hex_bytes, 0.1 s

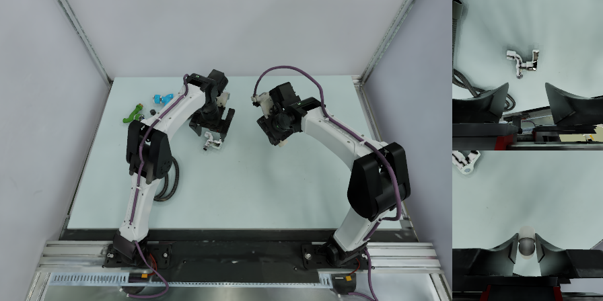R 156 737 493, -19 88 43, 79 -12 60, 38. L -70 768 528, 9 99 15, 94 -4 -33, 85. Camera 853, -2 86 51, 100 2 0

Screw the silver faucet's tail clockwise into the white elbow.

800800800800800800FFF82E80587B84081E82A03B
